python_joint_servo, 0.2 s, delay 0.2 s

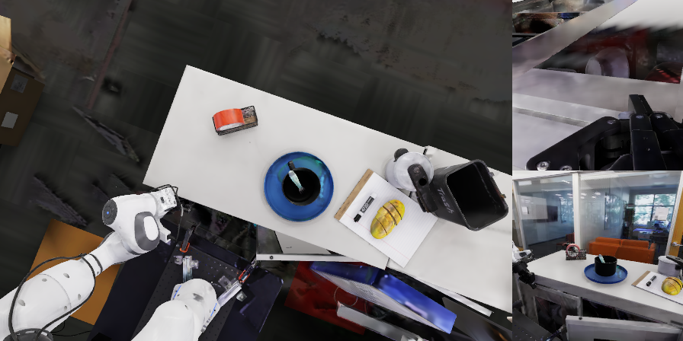R joints -71 -33 126 -156 8 163 43, 313 187 -73, 22 -39 -89, -2 92 -40, 0. Camera 487 -8 1003, 4 2 -100, 44 -90 0
arm.servo_j([-1.241, -0.570, 2.198, -2.725, 0.143, 2.849, 0.751])
arm.gripper.move(0.000)

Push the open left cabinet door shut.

arm.servo_j([-0.928, -0.499, 1.927, -2.843, 0.117, 2.810, 0.780])
